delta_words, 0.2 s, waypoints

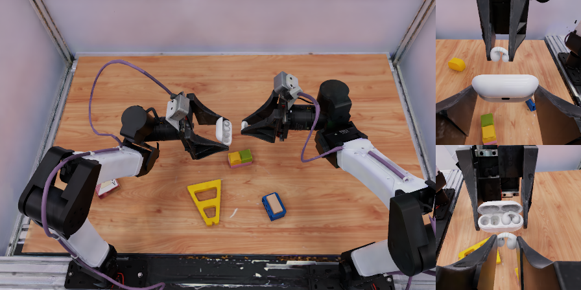R 48 685 451, -100 3 7, 7 2 100, 25. L -6 708 445, 99 -14 -3, -3 -2 -100, 69. Camera 943, -2 86 50, 100 3 0

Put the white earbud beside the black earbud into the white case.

R left 19 up 20 near 23 tipaway 9 ccw 5 tipleft 3 close 25 L right 0 close 41
